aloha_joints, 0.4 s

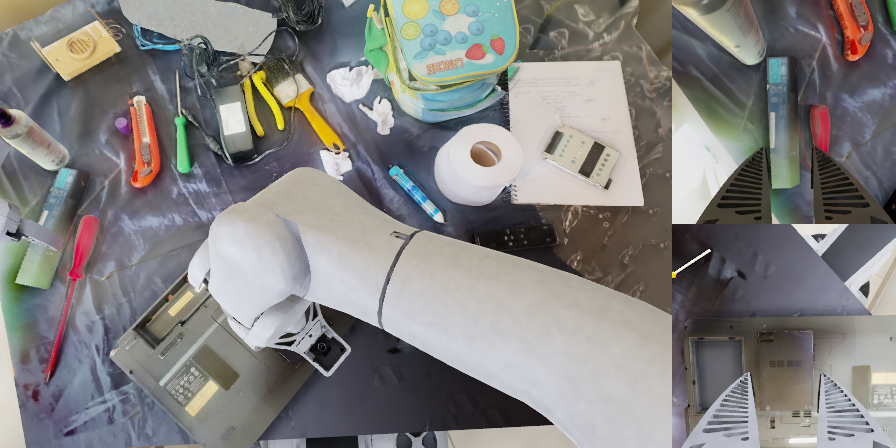R joints 38 3 -122 -69 -26 63 31, 446 73 81, 2 1 -100, -73 68 -1, 86. L joints -13 37 88 -38 -22 75 -66, 573 448 58, -1 0 -100, -24 -97 0, 56. Camera 378 29 781, 28 -5 -96, -3 -100 4
[-0.220, 0.654, 1.541, -0.667, -0.381, 1.314, -1.154, 0.47, 0.662, 0.050, -2.131, -1.202, -0.458, 1.098, 0.539, 0.72]

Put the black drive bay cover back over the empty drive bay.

[-0.220, 0.654, 1.542, -0.667, -0.381, 1.314, -1.153, 0.48, 0.624, 0.042, -2.123, -1.199, -0.512, 1.092, 0.510, 0.73]
